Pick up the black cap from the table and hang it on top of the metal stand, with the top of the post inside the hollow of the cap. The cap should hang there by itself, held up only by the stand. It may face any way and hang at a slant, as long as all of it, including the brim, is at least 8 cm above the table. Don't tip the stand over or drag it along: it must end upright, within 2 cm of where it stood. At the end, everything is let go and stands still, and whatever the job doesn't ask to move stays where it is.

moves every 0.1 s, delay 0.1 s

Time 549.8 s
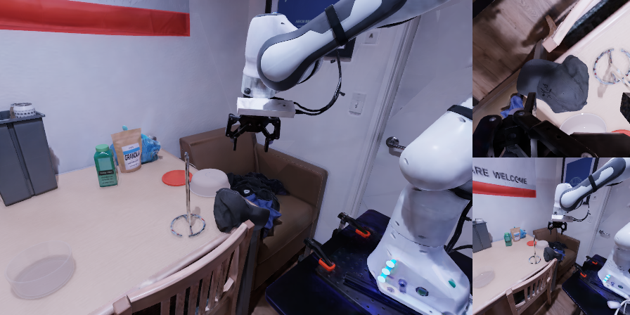C525 R516579418497599512400497495087e610469350

R479542522502516495500
R478543521501516495500
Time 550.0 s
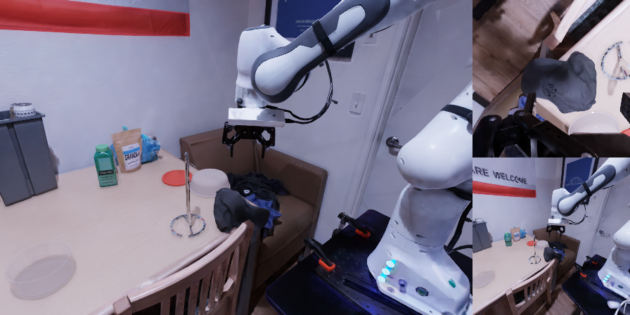C525 R514585421501599513400500503087e604468356

R477544521501516495500
R476544520501516496500
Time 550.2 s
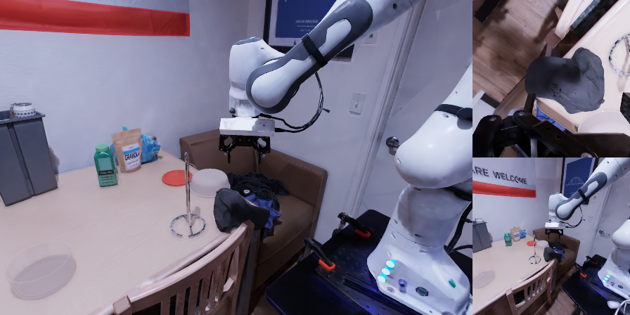C525 R513591424505599515401504511087e599468364

R475545520501516496500
R475545520500516496500
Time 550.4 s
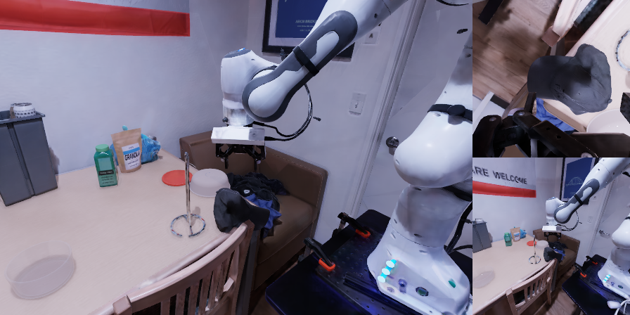C525 R511598426509598516402507518087e595469373

R476545520500516496500
R478546520500514496500
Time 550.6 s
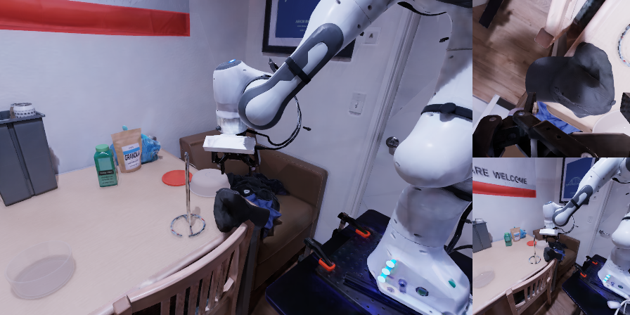C525 R508604428512598515403508525087e590472383

R478546518501513495500
R478546515501511495500
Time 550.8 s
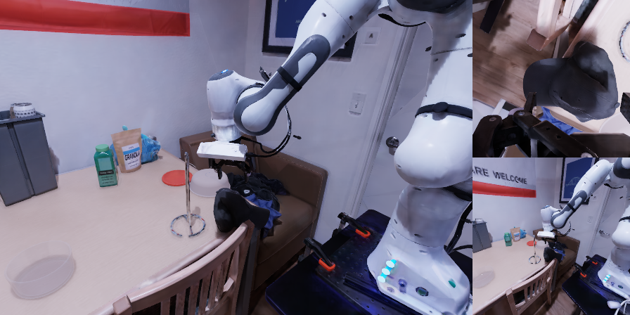C525 R506611431514598514405509531087e586476391

R477543512501508496500
R478538511501505497500
